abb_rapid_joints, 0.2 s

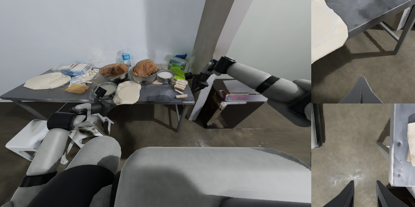R joints -45 49 -36 -103 -10 32 -84, 557 -191 178, 1 26 -97, 100 -2 1, 22. L joints 38 48 55 -141 40 42 -51, 440 313 159, 68 -51 -52, -59 -80 1, 0. Torso joints 476. Base. Camera 63 61 565, 69 0 -72, 0 -100 0
T_ROB_R: MoveAbsJ [-44.9,49.3,-35.9,-102.5,-10.3,32.1,-84.5], vmax, fine, tool0;
T_ROB_R: g_MoveTo 22.2;
T_ROB_L: MoveAbsJ [37.9,48.4,55.1,-141.1,40.0,42.5,-51.0], vmax, fine, tool0;
T_ROB_L: g_MoveTo 0.0;
Set_torso [475.6];
Set_base [0.0,0.0,0.0];

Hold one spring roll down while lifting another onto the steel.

T_ROB_R: g_MoveTo 22.1;
Set_base [10.4,-0.4,0.0];
